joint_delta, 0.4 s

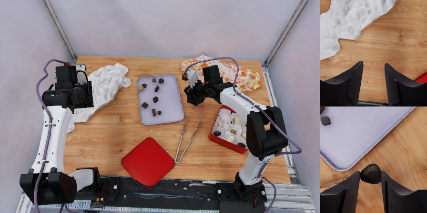R joints 20 103 73 -20 -24 -29, 404 -100 115, 41 59 -70, 84 -54 4, 33. L joints 5 68 71 -54 -1 -1, 288 335 239, 63 7 -77, 12 -99 0, 32. Camera -168 14 976, 51 3 -86, 4 -100 -1

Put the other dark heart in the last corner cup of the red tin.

R436411410502490434490 L500500500500500500499
